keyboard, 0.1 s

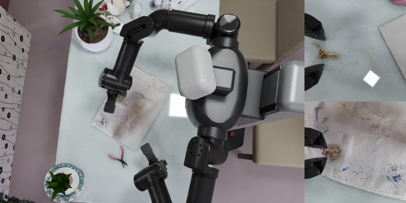R -174 1501 279, 0 100 0, -97 0 24, 18. L 24 1526 -104, -1 100 0, 87 1 50, 52. Camera 1535, 0 99 16, 100 0 0

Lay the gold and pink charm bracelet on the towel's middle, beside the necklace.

R> a2 r9 w1 x18 L> x2
